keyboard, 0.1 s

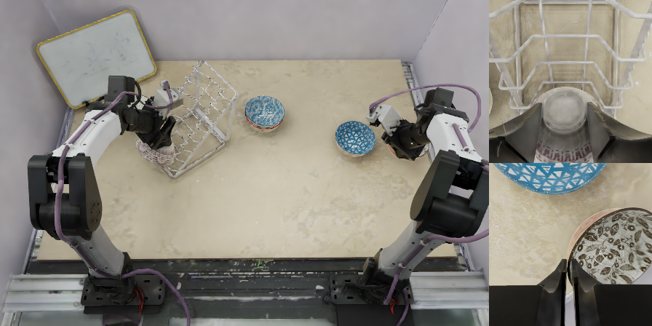R 436 876 519, -15 93 35, 58 -20 79, 4. L -219 857 562, 50 76 42, 64 1 -77, 48. Camera 963, 1 87 48, 100 -1 0

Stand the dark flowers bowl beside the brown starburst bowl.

R> f1 x4 L> x43
